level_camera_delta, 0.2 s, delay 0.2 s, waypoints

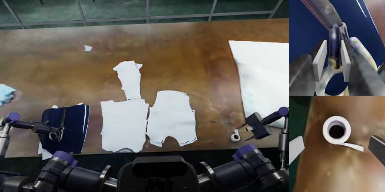R 683 1167 431, -37 92 -9, -24 0 97, 86. L -697 1172 479, 55 81 17, 74 -39 -54, 18. Camera 1253, -2 83 55, 100 3 0

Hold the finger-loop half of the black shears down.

R501500500500500500501 L472538494500501499482
